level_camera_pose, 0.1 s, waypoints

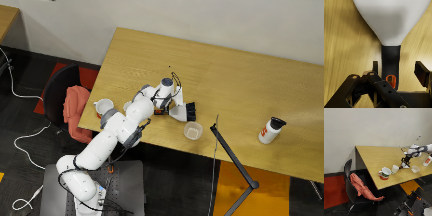R 25 1855 931, 0 100 -1, 0 -1 -100, 60. Camera 1928, 0 89 45, 100 0 0
R506964483500600499500499400060

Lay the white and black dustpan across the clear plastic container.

R506975483500600500501500400060
